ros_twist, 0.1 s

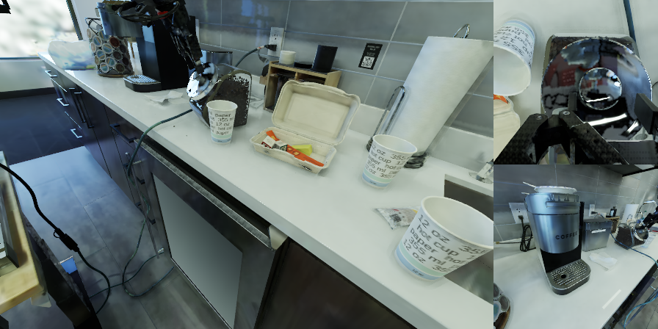R 599 -124 188, 37 -8 -92, 23 97 1, 62. Camera 206 -686 302, 64 53 -56, 68 -73 9

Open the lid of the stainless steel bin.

twist: {linear: {x: 0.044, y: 0.116, z: 0.038}, angular: {x: -0.03, y: -0.13, z: 0.07}}
gripper: {position: 0.062}
